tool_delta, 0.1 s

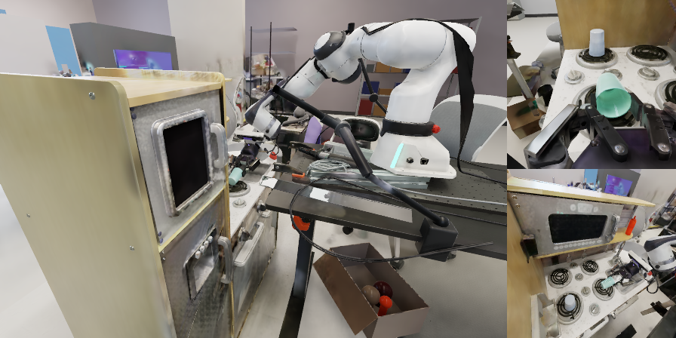R -65 408 905, -35 34 -87, -93 1 38, 49. Camera 469, 0 40 92, 100 0 0

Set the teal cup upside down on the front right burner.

R501497501500500500460
